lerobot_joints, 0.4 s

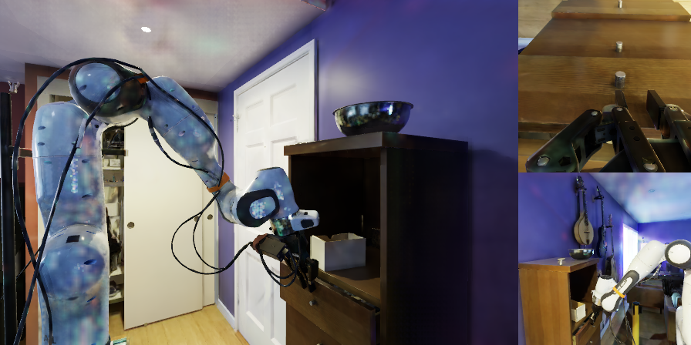R joints 5 -4 -12 -145 -7 161 -3, 537 -64 198, 33 -6 -94, -4 100 -8, 25. Camera 97 -627 513, 45 89 0, 89 -45 1
{"j1.pos": 5.3, "j2.pos": -3.9, "j3.pos": -12.4, "j4.pos": -144.7, "j5.pos": -7.5, "j6.pos": 160.5, "j7.pos": -2.6, "grip.pos": 29}

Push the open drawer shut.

{"j1.pos": 6.0, "j2.pos": 0.8, "j3.pos": -12.0, "j4.pos": -139.7, "j5.pos": -3.8, "j6.pos": 160.1, "j7.pos": -4.0, "grip.pos": 30}
